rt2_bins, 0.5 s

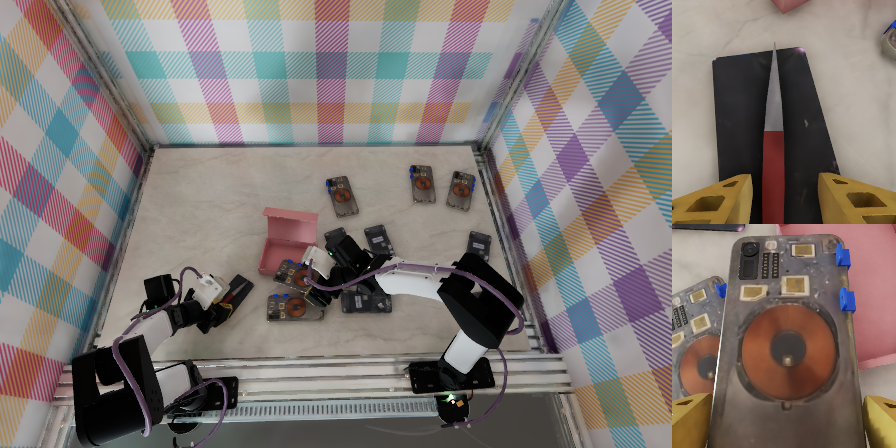R 248 10 58, 21 61 -76, 89 -44 -10, 72. L 219 257 18, 44 -52 -73, -72 -69 5, 32. Camera -123 7 965, 51 -6 -86, -8 -100 2

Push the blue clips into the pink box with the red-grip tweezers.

0 128 129 127 128 128 128 104 128 128 126 128 127 127 169
